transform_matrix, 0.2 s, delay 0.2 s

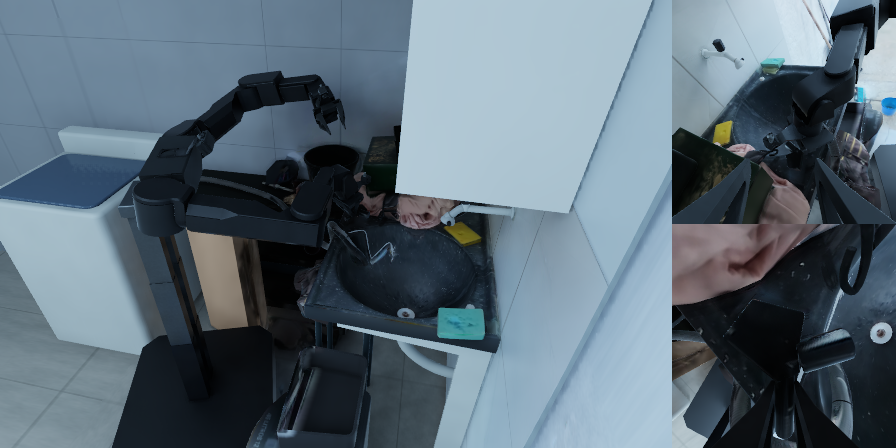R 533 43 67, 26 16 -95, 53 -85 0, 13. L 497 171 325, 23 -88 -42, -95 -10 -31, 49. Camera 316 -1114 826, 11 82 -56, 99 -14 0
right matrix: 0.807 0.529 0.262 0.533 0.504 -0.848 0.163 0.043 0.309 0.000 -0.951 0.067; gripper: 0.013
left matrix: -0.226 -0.946 0.232 0.497 -0.468 -0.103 -0.878 0.171 0.854 -0.307 -0.419 0.325; gripper: 0.049

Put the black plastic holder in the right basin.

right matrix: 0.838 0.484 0.251 0.552 0.460 -0.875 0.150 -0.005 0.292 -0.011 -0.956 0.073; gripper: 0.000
left matrix: -0.227 -0.946 0.232 0.497 -0.467 -0.103 -0.878 0.171 0.855 -0.308 -0.418 0.325; gripper: 0.050
